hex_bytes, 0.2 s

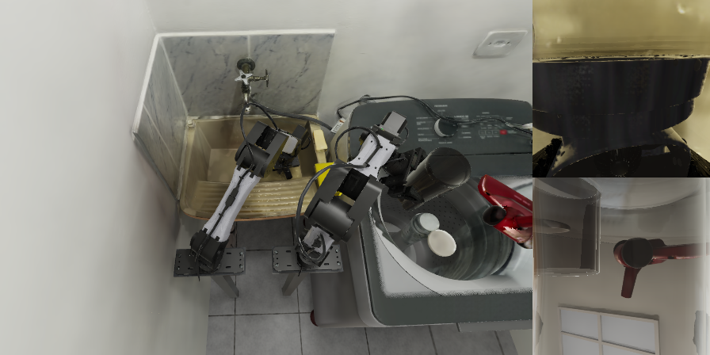R 433 693 345, 82 41 -39, 45 -6 89, 93. L 79 1042 611, -8 96 26, 97 2 23, 65. Camera 1088, 1 88 47, 100 -1 0

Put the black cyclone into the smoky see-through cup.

800800800800800800001800800800800800800AF0
